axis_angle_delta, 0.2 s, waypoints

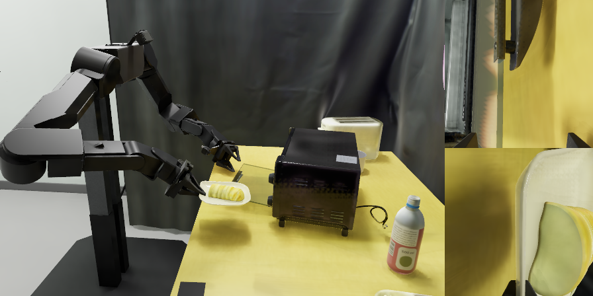R 347 -345 109, 81 7 -58, 57 6 82, 4. L 418 33 44, 62 -70 -36, -43 8 -90, 50. Camera 504 -1269 589, -10 93 -34, 99 10 0

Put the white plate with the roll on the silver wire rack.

right position: 0.0 0.0 0.0; gripper: 0.0
left position: 0.3 0.2 0.5; rotation: -0.35 -0.71 0.61 0.8; gripper: 5.0
